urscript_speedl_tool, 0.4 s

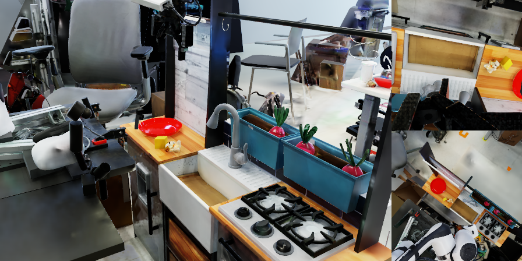R -70 232 1072, -6 99 8, -68 -10 73, 87. Camera 735, 0 39 92, 100 0 0

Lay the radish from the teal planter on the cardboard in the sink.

speedl(in_tool([-0.205, -0.136, 0.113, -0.02, -0.55, 0.13]), a=5)
rq_move(0)
